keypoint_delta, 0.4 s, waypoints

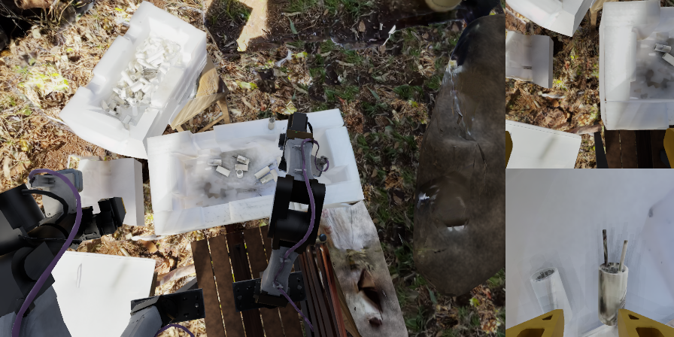R 136 934 238, 14 99 1, -37 6 -93, 30. L -337 588 55, -8 88 46, 99 0 16, 93. Camera 973, 0 97 23, 100 0 0

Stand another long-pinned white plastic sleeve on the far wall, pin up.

R500520493495503482498496490 L500500500
